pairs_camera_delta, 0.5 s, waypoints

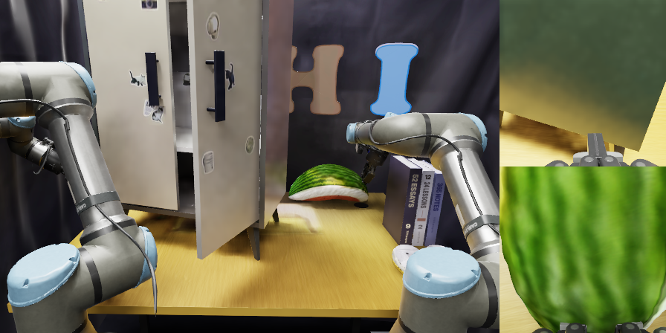R 477 81 1500, -33 87 37, 20 -32 93, 22. L -532 50 1214, 86 47 19, 6 28 -96, 1. Camera 582, 1 -96 -28

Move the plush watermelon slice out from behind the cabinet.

R: position x=+124 y=+5 z=-4 rotation rx=+0.2 ry=+0.0 rz=+0.0 grip=-22 | L: position x=+0 y=+0 z=+0 grip=-1
